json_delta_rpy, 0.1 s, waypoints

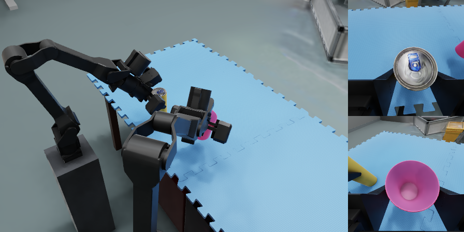R 386 34 105, 61 48 -62, 55 -83 -10, 66. L 336 222 92, 68 -6 -73, -9 -100 0, 50. Camera -107 -548 794, 41 63 -66, 83 -55 -1

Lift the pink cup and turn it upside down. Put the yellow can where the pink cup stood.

{"right": {"position": {"x": 17.3, "y": -45.6, "z": 36.2}, "rotation": {"roll": 8.2, "pitch": 4.7, "yaw": -8.9}, "grip": 0.70}, "left": {"position": {"x": 3.6, "y": -13.1, "z": 20.4}, "rotation": {"roll": 0.0, "pitch": -0.4, "yaw": 0.2}, "grip": 0.50}}
